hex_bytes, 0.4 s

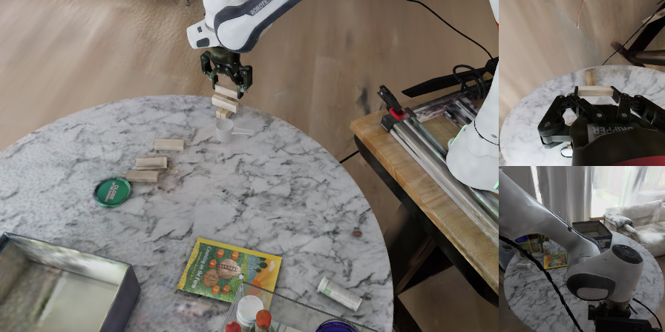R -55 800 910, 1 100 -1, 86 -2 -50, 75. Camera 871, 0 78 63, 100 0 0

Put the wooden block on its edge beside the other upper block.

8097FD8217EF7F3807999
